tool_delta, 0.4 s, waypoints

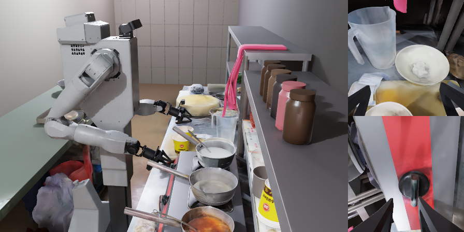R -31 843 1565, 90 43 -8, -40 89 22, 33. L 109 746 1997, 93 36 -10, -11 -1 -99, 89. Camera 953, 0 34 94, 100 0 0

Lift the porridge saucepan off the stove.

R489445455518485495522 L498498501
